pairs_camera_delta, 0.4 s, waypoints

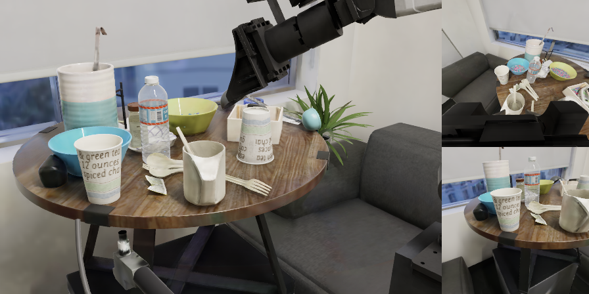R 30 -92 767, -80 30 51, 42 -33 85, 46. Camera 405, 0 -93 -36

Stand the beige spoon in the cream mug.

done
